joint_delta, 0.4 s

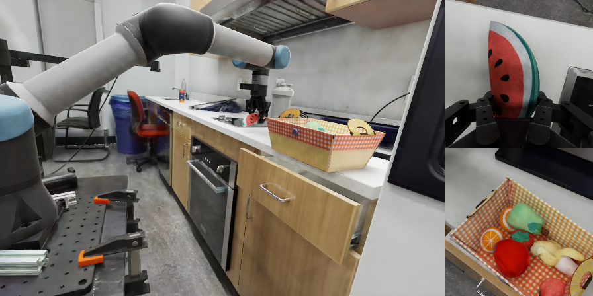R joints -161 -35 37 -92 -90 185, 748 403 52, 0 0 -100, -25 97 0, 45. Camera 217 -464 175, 38 89 -26, 92 -38 7

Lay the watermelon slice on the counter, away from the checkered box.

R500500517481500500460
